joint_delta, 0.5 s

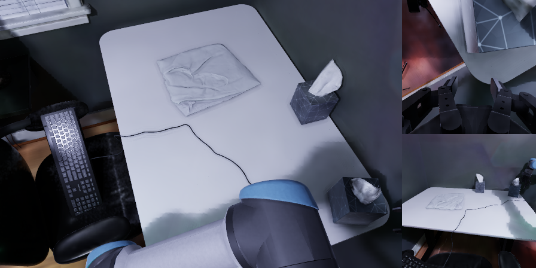R joints -257 -37 58 -107 -79 -159, 350 -734 90, 17 9 -98, 98 -15 16, 50. Camera 74 -173 961, 52 3 -85, 6 -100 0

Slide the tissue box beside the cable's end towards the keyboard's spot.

R477522509517615431499
